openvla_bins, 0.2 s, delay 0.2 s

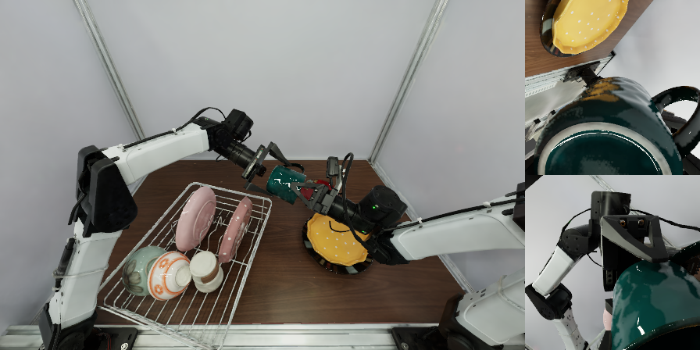R 84 30 487, -87 -44 20, 15 16 98, 5. L 44 10 529, 85 52 -1, 52 -85 7, 92. Camera 582, 0 -77 -63

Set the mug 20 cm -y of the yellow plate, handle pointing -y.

129 125 133 118 135 124 0 113 127 122 147 125 129 145
